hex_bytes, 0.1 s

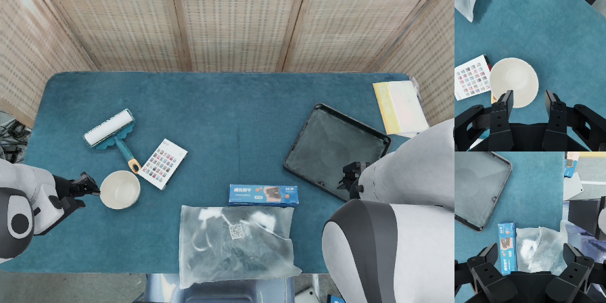R 239 543 95, 1 100 1, -3 1 -100, 85. L -357 699 153, 17 98 12, -77 21 -60, 42. Camera 863, 1 93 37, 100 -1 0

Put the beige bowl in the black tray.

8008008008008008000047EB8178197FE80882B815
